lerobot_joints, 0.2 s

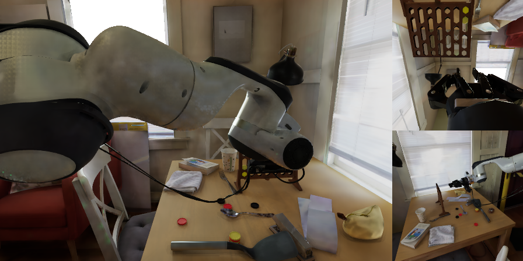R joints -52 66 48 -67 56 133 -117, 857 -162 278, 73 68 -11, -68 73 -1, 44. Camera 187 -515 458, 70 68 -22, 69 -72 -3
{"j1.pos": -51.6, "j2.pos": 65.5, "j3.pos": 48.3, "j4.pos": -67.4, "j5.pos": 56.2, "j6.pos": 132.6, "j7.pos": -116.9, "grip.pos": 50}

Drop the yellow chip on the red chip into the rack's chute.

{"j1.pos": -54.6, "j2.pos": 47.1, "j3.pos": 40.5, "j4.pos": -86.5, "j5.pos": 48.7, "j6.pos": 136.1, "j7.pos": -107.4, "grip.pos": 50}
